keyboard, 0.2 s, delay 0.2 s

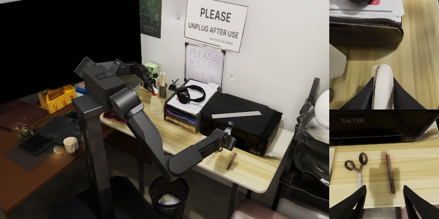R 342 1097 1266, 40 77 51, 80 -2 -60, 59. L -71 1080 1803, 54 77 -35, -54 0 -84, 25. Camera 1255, 0 56 83, 100 0 0

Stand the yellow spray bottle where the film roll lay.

L> a5 r18 s3 x25
